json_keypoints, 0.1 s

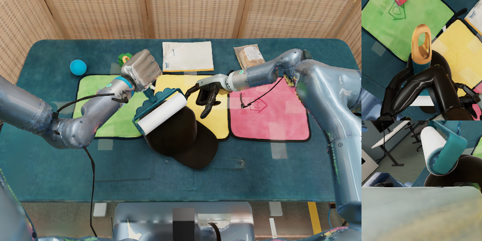R 431 -33 155, -68 68 -28, 71 52 -48, 96, tips -18 78 133, -24 158 136, -35 86 99, -47 84 79, -64 80 72. L 475 127 246, 21 13 -97, 66 -75 4, 25, tips 26 95 109, 50 122 128, 46 83 83, 57 81 65, 70 83 52. Camera -5 4 844, 50 1 -87, 1 -100 0
{"right": {"points": [512.2, -114.5, 188.4, 389.5, -62.9, 182.9, 471.9, -2.9, 127.7], "thumb": [-17.6, 78.0, 133.1], "index": [-24.2, 157.6, 136.1], "middle": [-34.8, 86.0, 98.5], "ring": [-46.5, 84.0, 79.3], "little": [-63.8, 79.8, 72.5]}, "left": {"points": [449.8, 111.9, 362.6, 489.6, 110.0, 247.2, 459.8, 144.1, 245.2], "thumb": [26.4, 95.4, 108.5], "index": [50.0, 122.2, 128.2], "middle": [46.5, 82.9, 83.0], "ring": [56.6, 81.0, 65.3], "little": [70.1, 83.2, 52.2]}}

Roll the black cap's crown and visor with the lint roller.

{"right": {"points": [510.8, -113.2, 176.8, 388.6, -60.7, 171.4, 471.0, -1.2, 116.9], "index": [-24.2, 157.7, 136.1]}, "left": {"points": [449.8, 112.6, 358.9, 485.4, 112.3, 242.6, 459.7, 141.7, 241.2], "thumb": [26.7, 95.1, 109.1], "index": [50.0, 122.6, 128.3]}}
